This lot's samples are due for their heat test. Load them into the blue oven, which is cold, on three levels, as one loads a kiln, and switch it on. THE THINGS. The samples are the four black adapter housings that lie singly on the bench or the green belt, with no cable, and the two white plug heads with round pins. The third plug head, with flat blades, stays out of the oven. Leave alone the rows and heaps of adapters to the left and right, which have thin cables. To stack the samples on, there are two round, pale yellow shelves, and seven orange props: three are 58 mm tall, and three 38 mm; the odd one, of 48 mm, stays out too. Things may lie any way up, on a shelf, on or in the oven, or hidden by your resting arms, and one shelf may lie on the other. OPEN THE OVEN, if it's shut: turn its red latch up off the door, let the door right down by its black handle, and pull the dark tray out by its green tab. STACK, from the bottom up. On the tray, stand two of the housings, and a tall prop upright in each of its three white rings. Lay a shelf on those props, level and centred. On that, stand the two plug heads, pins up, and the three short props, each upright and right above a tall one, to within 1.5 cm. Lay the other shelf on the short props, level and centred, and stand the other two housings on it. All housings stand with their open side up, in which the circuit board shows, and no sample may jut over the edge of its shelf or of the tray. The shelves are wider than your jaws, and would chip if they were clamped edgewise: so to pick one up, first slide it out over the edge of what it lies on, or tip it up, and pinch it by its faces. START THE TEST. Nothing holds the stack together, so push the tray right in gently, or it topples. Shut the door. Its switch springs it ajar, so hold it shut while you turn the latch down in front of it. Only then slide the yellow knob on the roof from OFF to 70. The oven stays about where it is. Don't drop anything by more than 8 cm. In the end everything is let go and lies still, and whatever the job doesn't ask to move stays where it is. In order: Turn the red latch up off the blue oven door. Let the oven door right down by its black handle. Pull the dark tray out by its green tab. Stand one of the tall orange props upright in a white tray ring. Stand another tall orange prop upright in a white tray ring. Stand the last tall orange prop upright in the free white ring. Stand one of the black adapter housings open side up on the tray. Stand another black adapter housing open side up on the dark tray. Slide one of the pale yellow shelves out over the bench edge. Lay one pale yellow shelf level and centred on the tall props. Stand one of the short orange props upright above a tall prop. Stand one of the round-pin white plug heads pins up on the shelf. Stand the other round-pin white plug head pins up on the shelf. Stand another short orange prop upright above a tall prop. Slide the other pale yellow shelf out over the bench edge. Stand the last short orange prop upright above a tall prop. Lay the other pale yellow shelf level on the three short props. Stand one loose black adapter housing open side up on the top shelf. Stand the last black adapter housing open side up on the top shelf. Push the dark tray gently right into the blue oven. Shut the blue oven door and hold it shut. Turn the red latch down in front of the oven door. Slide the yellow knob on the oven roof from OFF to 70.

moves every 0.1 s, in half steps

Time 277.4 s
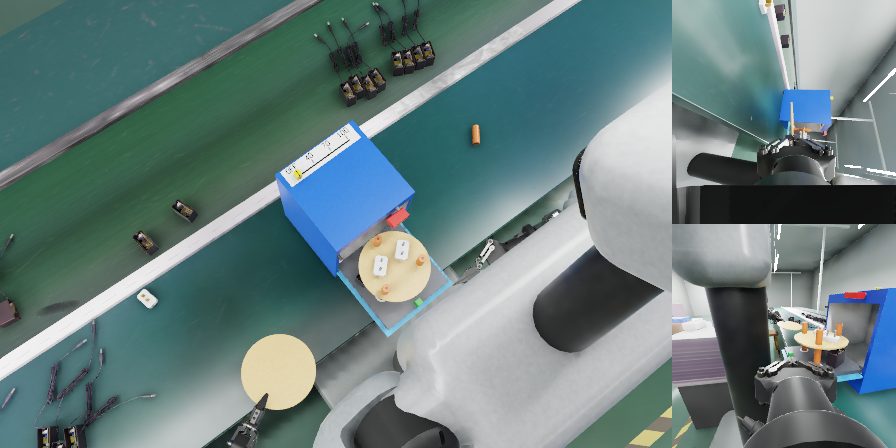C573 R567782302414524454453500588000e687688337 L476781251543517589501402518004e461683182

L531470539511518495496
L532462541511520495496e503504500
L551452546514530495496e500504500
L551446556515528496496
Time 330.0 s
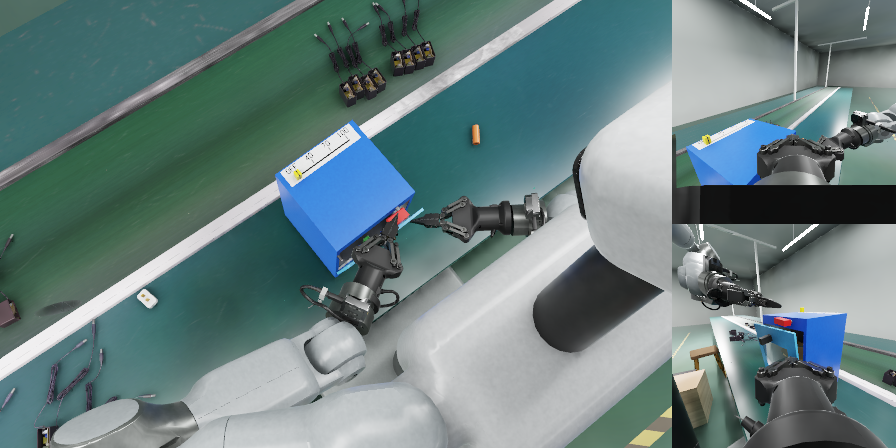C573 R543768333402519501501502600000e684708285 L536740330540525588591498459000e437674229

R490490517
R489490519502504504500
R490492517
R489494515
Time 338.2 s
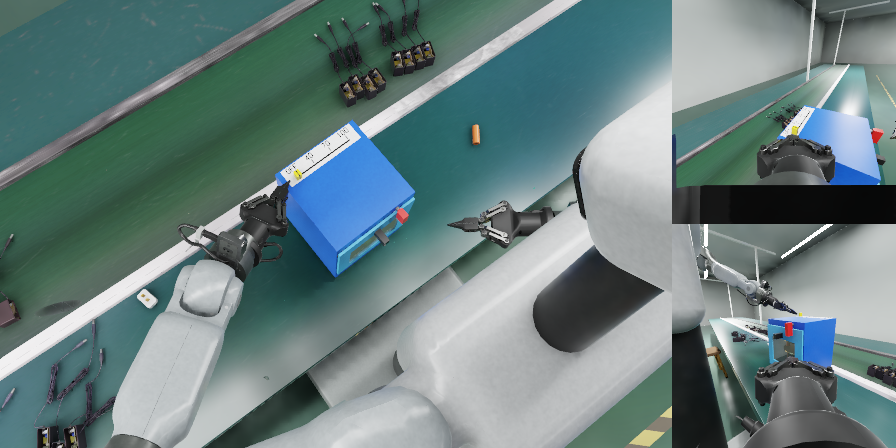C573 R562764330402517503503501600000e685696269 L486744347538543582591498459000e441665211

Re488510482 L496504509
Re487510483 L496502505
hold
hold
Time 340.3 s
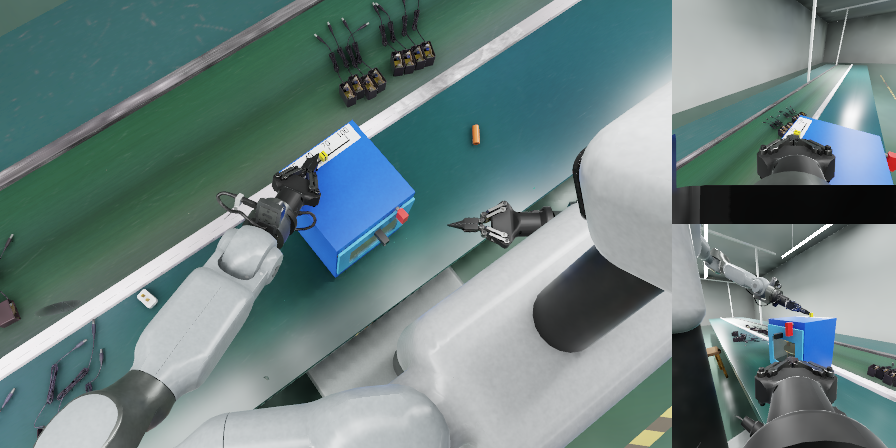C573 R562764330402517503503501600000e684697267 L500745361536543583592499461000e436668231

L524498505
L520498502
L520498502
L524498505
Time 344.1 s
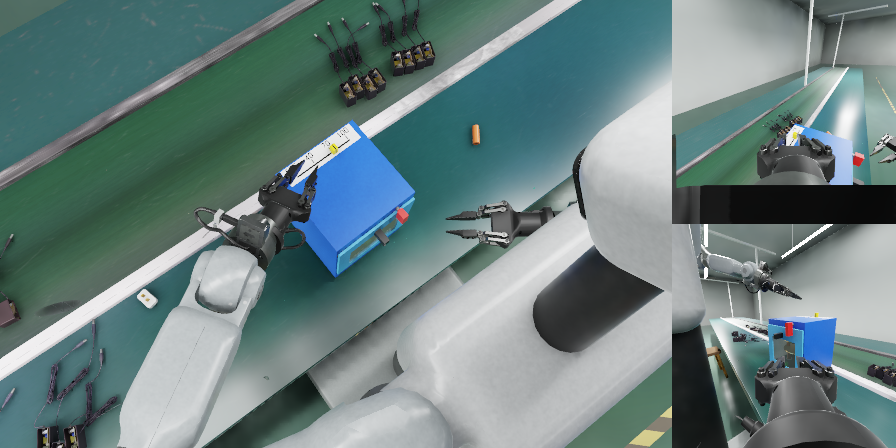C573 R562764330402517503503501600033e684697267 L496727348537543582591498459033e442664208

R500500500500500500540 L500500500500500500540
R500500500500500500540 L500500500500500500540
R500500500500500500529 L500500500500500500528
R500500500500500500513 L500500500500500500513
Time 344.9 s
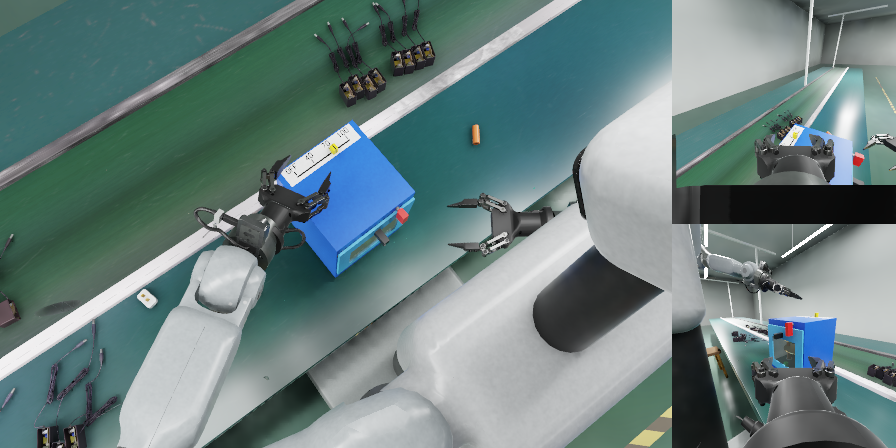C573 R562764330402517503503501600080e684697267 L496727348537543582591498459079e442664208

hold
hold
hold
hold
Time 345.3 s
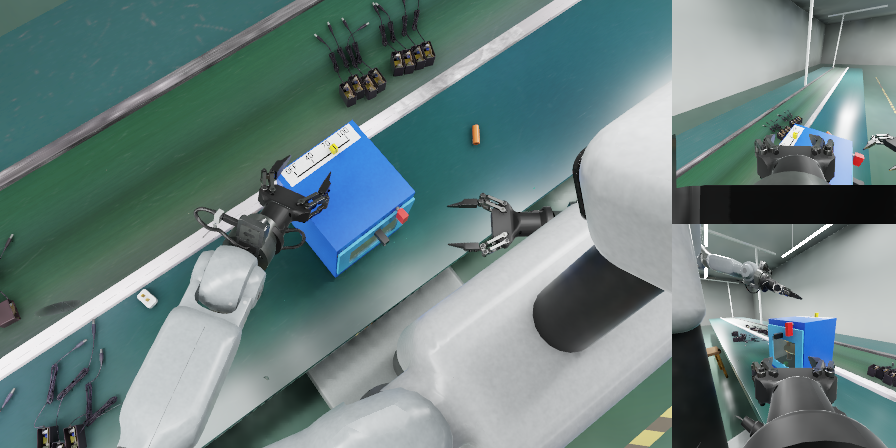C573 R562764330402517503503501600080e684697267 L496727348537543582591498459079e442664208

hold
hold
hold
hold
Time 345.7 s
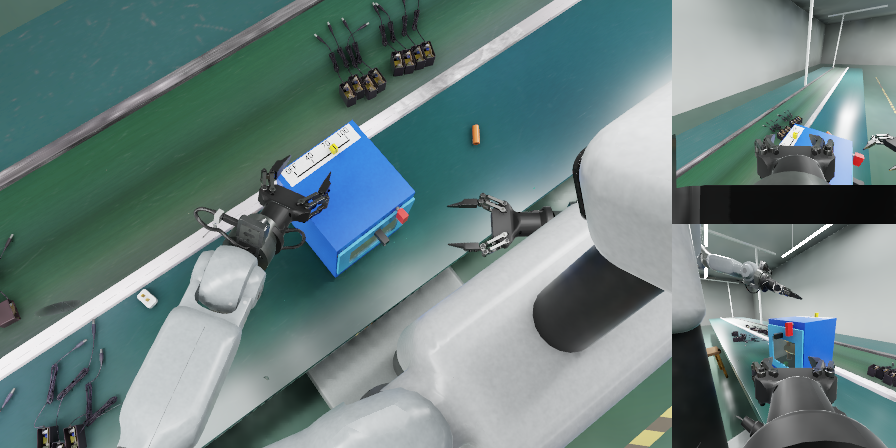C573 R562764330402517503503501600080e684697267 L496727348537543582591498459079e442664208

done
